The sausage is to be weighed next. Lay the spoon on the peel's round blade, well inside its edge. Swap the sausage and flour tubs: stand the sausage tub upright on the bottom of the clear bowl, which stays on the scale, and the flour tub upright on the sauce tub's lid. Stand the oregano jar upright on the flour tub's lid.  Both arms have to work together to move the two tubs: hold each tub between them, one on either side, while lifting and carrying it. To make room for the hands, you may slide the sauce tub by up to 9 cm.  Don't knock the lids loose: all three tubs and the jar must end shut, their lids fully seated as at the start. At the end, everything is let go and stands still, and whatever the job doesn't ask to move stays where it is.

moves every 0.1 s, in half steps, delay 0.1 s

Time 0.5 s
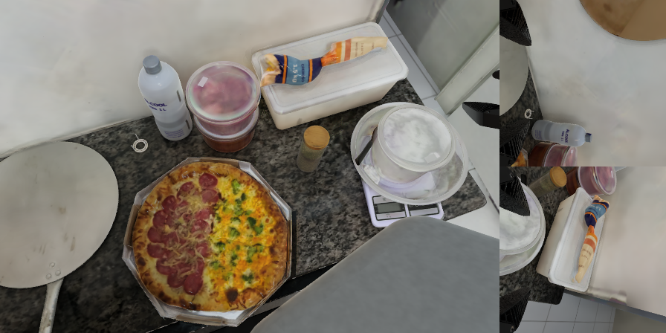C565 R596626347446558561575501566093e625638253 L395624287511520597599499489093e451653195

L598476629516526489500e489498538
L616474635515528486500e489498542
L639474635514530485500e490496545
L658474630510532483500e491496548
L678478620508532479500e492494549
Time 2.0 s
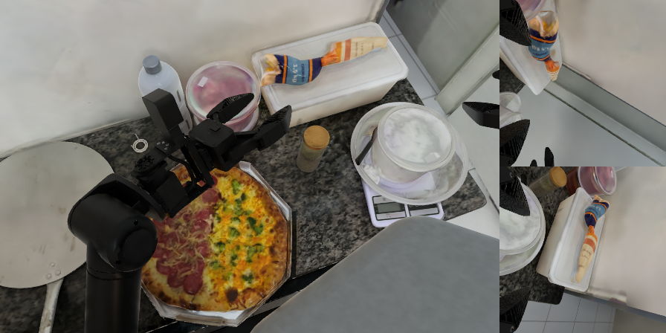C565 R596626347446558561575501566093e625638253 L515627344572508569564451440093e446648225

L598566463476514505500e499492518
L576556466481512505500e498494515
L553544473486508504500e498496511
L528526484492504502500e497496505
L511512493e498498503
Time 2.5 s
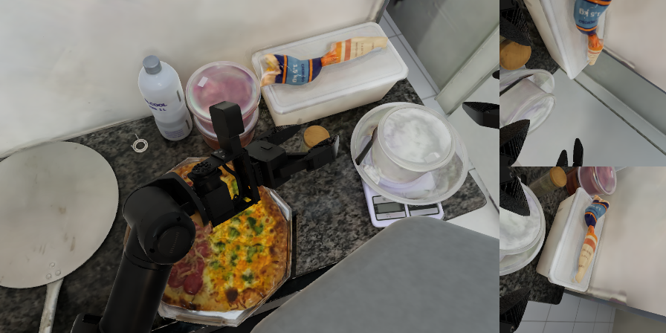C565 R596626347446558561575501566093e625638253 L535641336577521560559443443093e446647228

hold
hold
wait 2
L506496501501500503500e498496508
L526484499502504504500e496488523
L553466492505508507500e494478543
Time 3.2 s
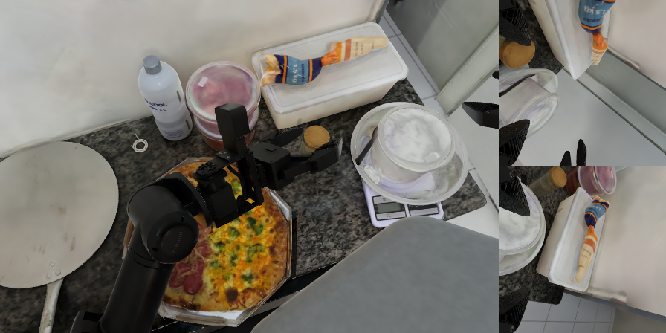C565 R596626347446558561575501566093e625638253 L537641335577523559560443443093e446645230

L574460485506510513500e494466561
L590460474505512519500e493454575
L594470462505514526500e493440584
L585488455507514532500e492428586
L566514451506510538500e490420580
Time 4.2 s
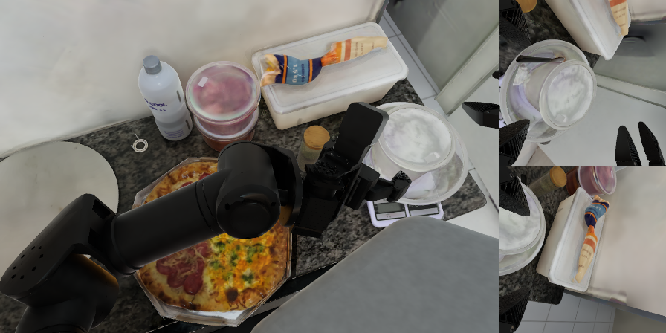C565 R596626347446558561575501566093e625638253 L558646322558561554576483437093e442615262

L456538495504494533500e500446523
L473522495502498520500e501466514
L490508497500500507500e501486505
hold
hold
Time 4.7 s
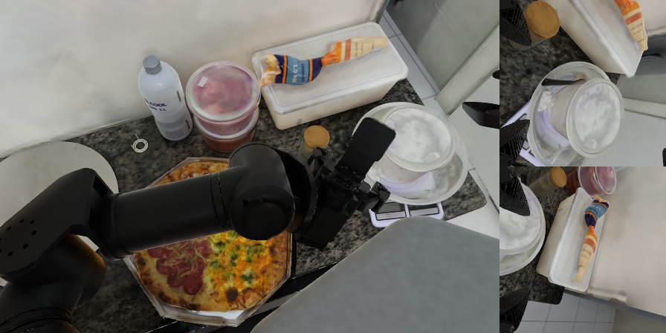C565 R596626347446558561575501566093e625638253 L550653321543570557580500440093e441605267

hold
hold
L507508504500502500460
L510514511500502500460
L508516514500500500460
L506516513500500500460
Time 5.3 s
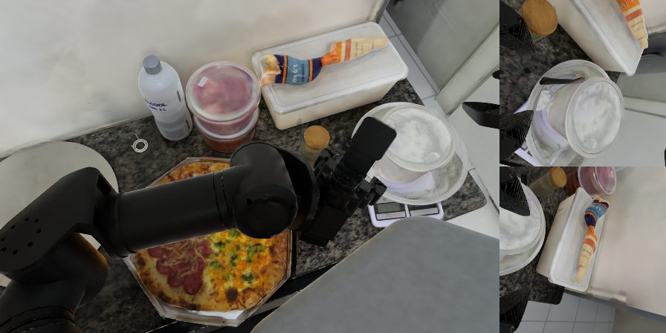C565 R596626347446558561575501566093e625638253 L552654322544570557579500439064e442605267

L508516510500502500472
L508514510500502500482
L507512509500500500492
L505512507
L506510506
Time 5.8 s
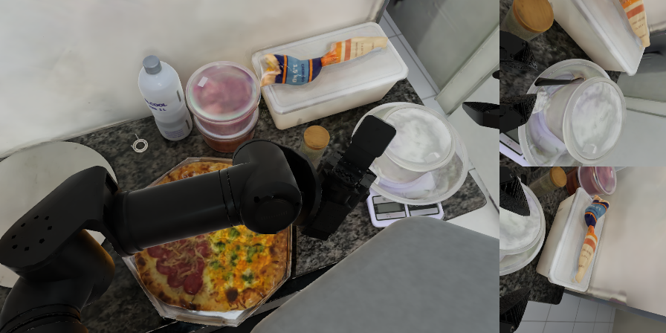C565 R596626347446558561575501566093e625638253 L553657325544569557579500439029e444606268

L505510507
L505508507
L504508505
L504508505
L503508502e502492504
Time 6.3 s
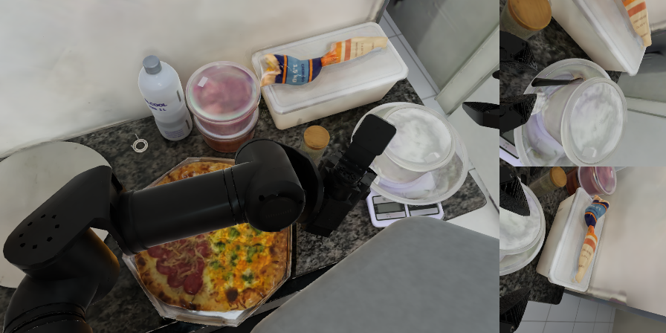C565 R596626347446558561575501566093e625638253 L554659326544569557579500439029e446606268

L502506504e504492505
L504506505
L505506507
L506506506
L504506505
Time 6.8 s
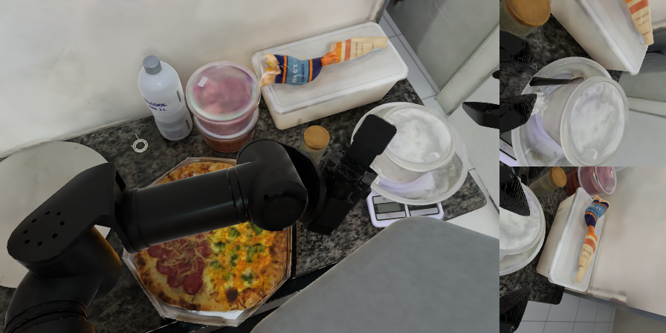C565 R596626347446558561575501566093e625638253 L555661327544570557579500439029e446605269

L504506505
L504508505
L502506504
L502504501500502500471
L502502501500502500471
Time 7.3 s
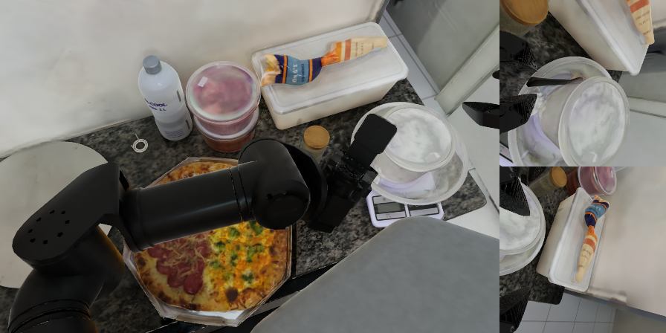C565 R596626347446558561575501566093e625638253 L556662328544569557579500438025e447605269

L499502502499500502480
L499502502499500502488
L499502502500500500488
L497502501500500500488
L498500499
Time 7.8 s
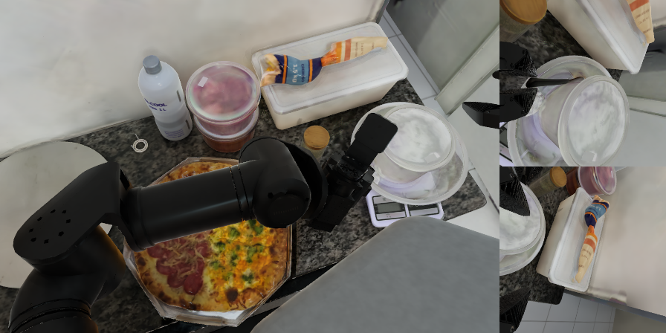C565 R596626347446558561575501566093e625638253 L556662328545570556578500438013e447605269

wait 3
L495490497
L488480493
L486474492
L487470495
L495478497
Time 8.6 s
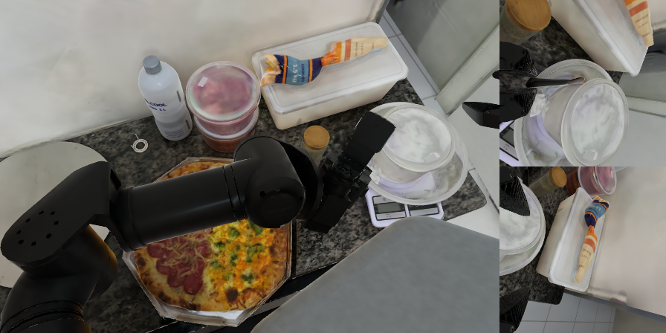C565 R596626347446558561575501566093e625638253 L553659327544570556579500438013e445604269

L492478498
L490476494
L489468496
L490468494
L493478496
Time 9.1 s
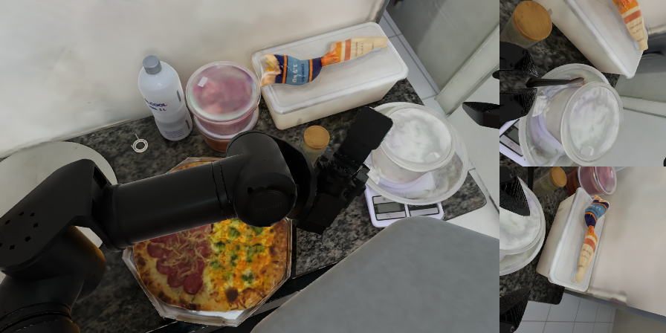C565 R596626347446558561575501566093e625638253 L551654325544570556579500438013e442602268

L492478502504500498490
L490474506507500495490
L489468507509500493490
L489470507507500492490
L491476507506500494490
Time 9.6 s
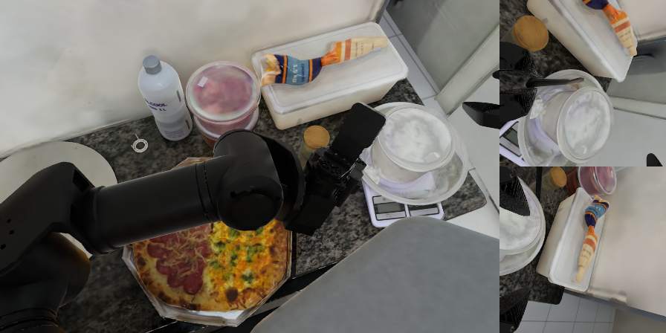C565 R596626347446558561575501566093e625638253 L548648326546567559579500438013e438600266

L489474507507500495490
L490472506507502495490e479488492
L487470506506500494490
L486470508507500495490
L491474507507500495490
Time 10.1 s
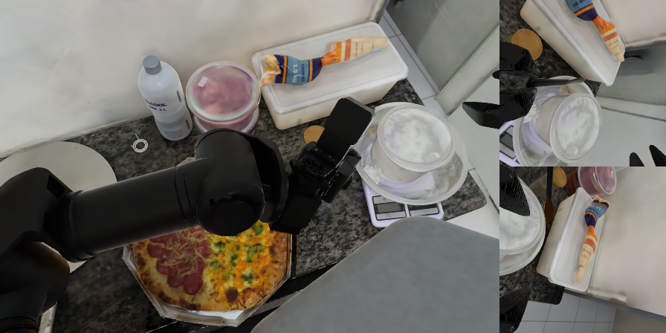C565 R596626347446558561575501566093e625638253 L544642327549562562579500438013e433599264

L497484505
L502492501
L503494499
L503494499
L504496500
L503496502
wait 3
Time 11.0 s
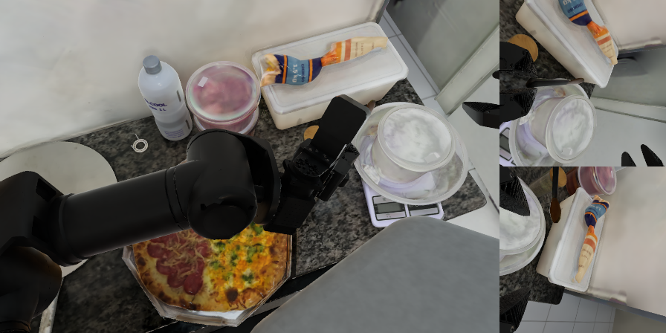C565 R596626347446558561575501566093e625638253 L543640328550559563579500438013e431599262

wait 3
L499492502500498496490e496506495
L494474510500490484490e487520486
L482452519501480470490e477542468
L458436529501470459490e468560451
L428422536500460449490e462570434
L390420542499450446490e458574417
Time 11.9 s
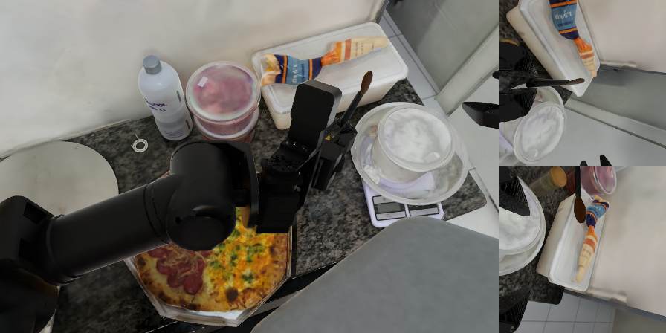C565 R596626347446558561575501566093e625638253 L538628333551546573586481452013e426607255

L352426539502444445490e459572404
L322440528503442448490e458566390
L301458511501440454490e461554384
L295468494502440462490e466538388
L308476476500446468490e470524392
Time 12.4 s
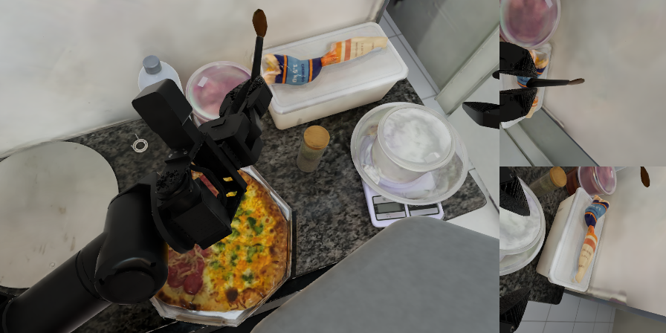C565 R596626347446558561575501566093e625638253 L496610341523525594582443495013e416622232

L331484464501454475490e473512403
L364486460502462480490e479502418
L403494464503474488490e485498438
L444498477501486494490e492498463
L477502489499494497490e496498484
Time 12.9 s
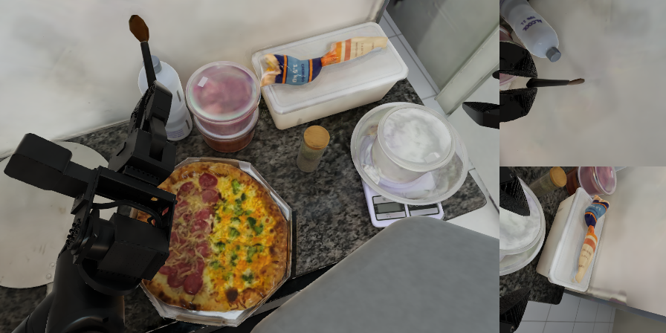C565 R596626347446558561575501566093e625638253 L461605334495521598567428519012e411625212

L496502495
L501504498
L501504498
L501504498
L501504498
hold
L484520500495496504490e500502493
L437570500488482512490e501506475
L377634493478466522490e502508453
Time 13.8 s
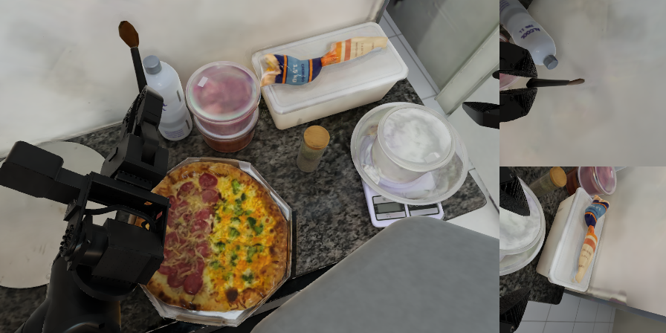C565 R596626347446558561575501566093e625638253 L457608333490522597567430523012e411625208

L335696466466454531490e503508432
L313724428459452543490e505504420
L315726389453456549490e506498415
L330704363453462553490e505490420
L360662360456472551490e503486432
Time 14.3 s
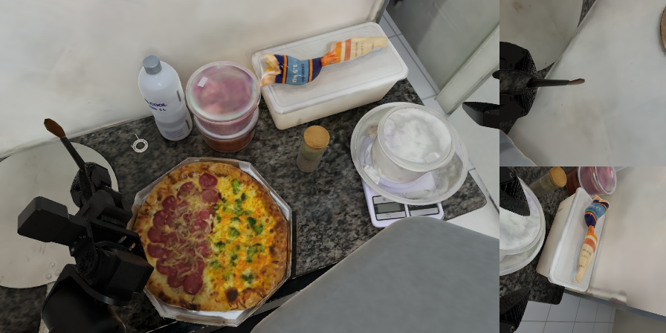C565 R596626347446558561575501566093e625638253 L415654317445536576569468565012e412626192

L400618379465484540490e501484447
L441568419479492525490e501488466
L475528464491496511490e501494487
L492506493
hold
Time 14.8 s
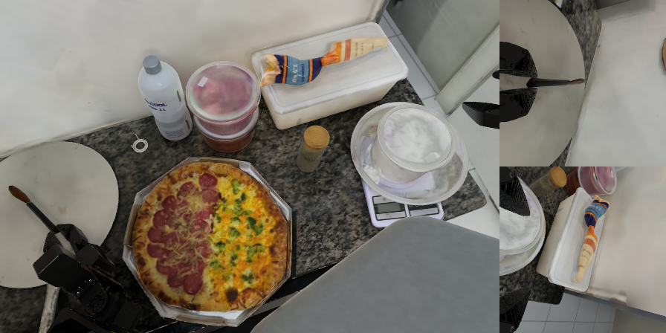C565 R596626347446558561575501566093e625638253 L397675297429535561565500576012e412624182

hold
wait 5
L500512500
L500524500
L501532498
L501532498
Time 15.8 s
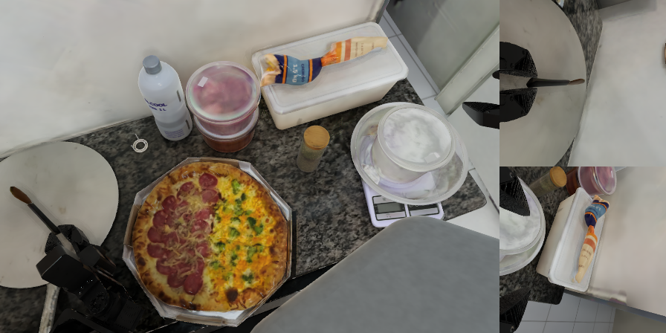C565 R596626347446558561575501566093e625638253 L396678297429534561565500576012e413625183

L500528500
L500520500
L500514500
L501510498
L501510498
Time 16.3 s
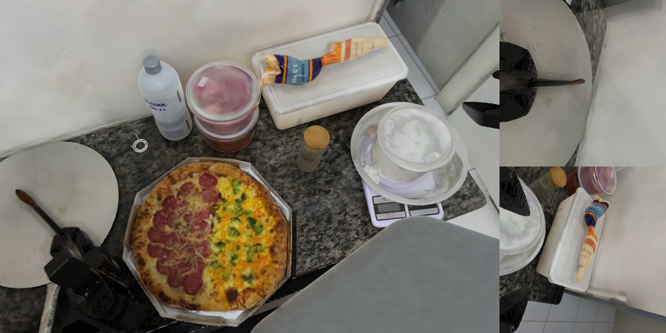C565 R596626347446558561575501566093e625638253 L396683297429534561565500576012e416628183

L501508498498500499519
L501506498498500499519
L503504499498500499516
L503502499500500500507
hold
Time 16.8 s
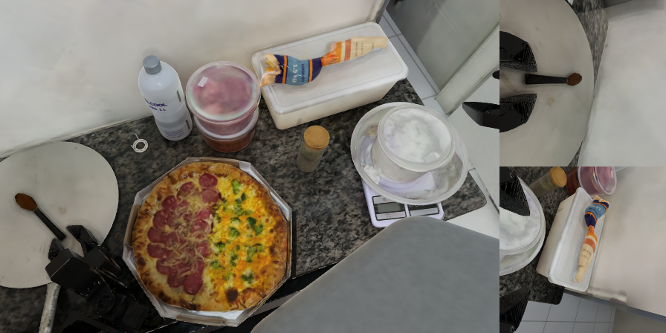C565 R596626347446558561575501566093e625638253 L396684297429534561565500576029e416628183

hold
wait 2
L501490498
L505478496
L507470495
L506470494
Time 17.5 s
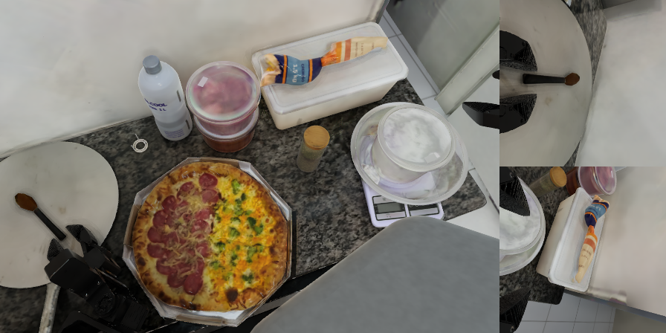C565 R596626347446558561575501566093e625638253 L397681296428534561565500576030e415627182

L505478496
L505478496
L506474494e497492489
L506470494e498490487
L506470494
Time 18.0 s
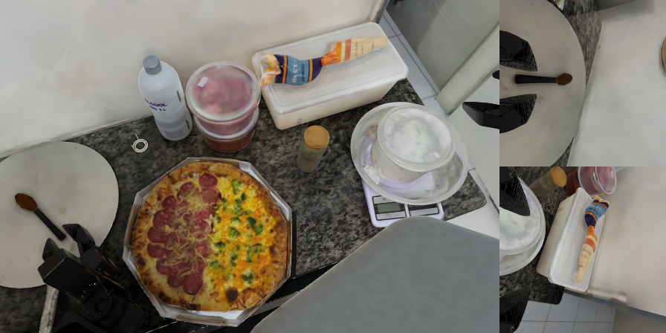C565 R596626347446558561575501566093e625638253 L398675295429534561565500576030e413624181

L505478496
L503488499
hold
hold
hold
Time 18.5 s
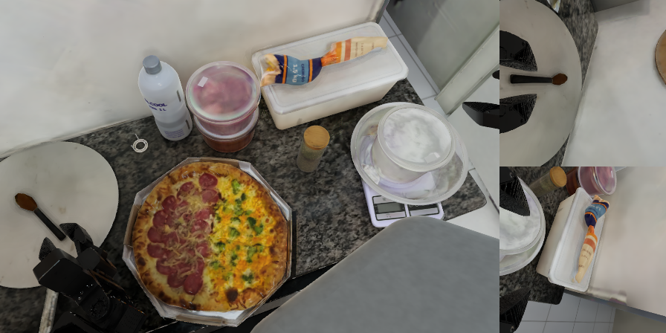C565 R596626347446558561575501566093e625638253 L399671295429534561565500576030e413623181

L517502510503502490500e502504501
L565500536512506468500e512520507
L624486570525512441500e523538516
L664460592535518425500e532548524
L673434592537520424500e534550529
L650422576534516434500e532542528
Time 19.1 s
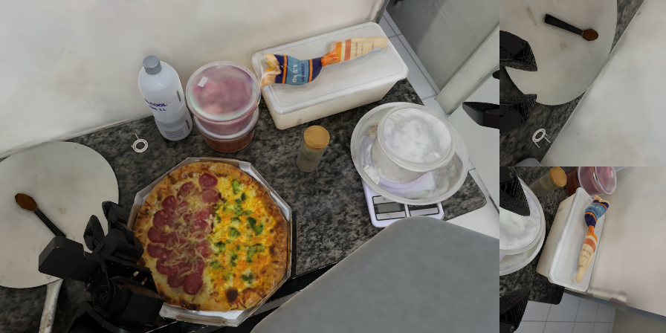C565 R596626347446558561575501566093e625638253 L425668308454549574563459566030e417629183

L597438548523510458500e520528521
L540468519512504484500e508512510
L509490505
hold
hold
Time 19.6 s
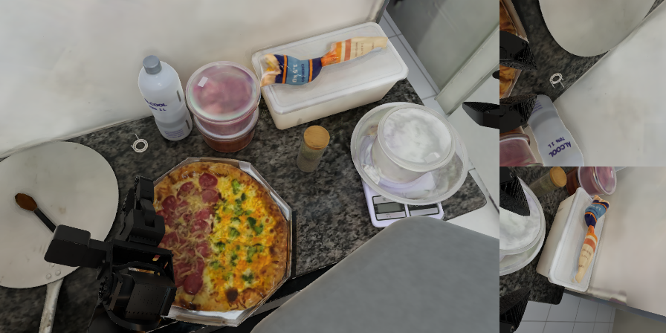C565 R596626347446558561575501566093e625638253 L441659316471548583553436555030e421635187

hold
L509502505502502497500e501502503
L528512516504506489500e509510505
L555526530507510476500e522522510
L576532540510512467500e533532515
L593532547512514460500e540536519
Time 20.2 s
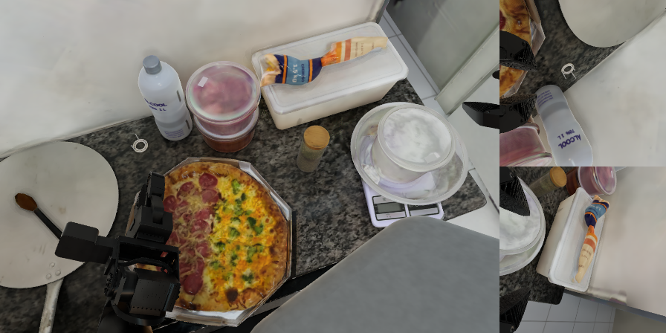C565 R596626347446558561575501566093e625638253 L450662320481546587548427549030e423637188

L602528551516514456500e547538523
L605518550518512453500e550538525
L603512546517508455500e551536528
L591500542518506457500e548532528
L578498534515504462500e542524523
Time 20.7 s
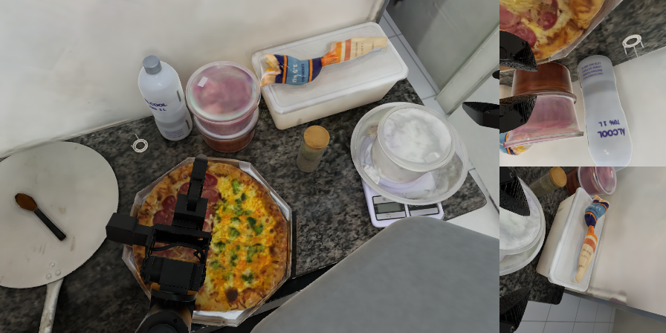C565 R596626347446558561575501566093e625638253 L475665333508534594519407532030e434646194

L555498525511502474500e533518519
L532498516506500485500e521510512
L512500507504500493500e509504505
hold
hold
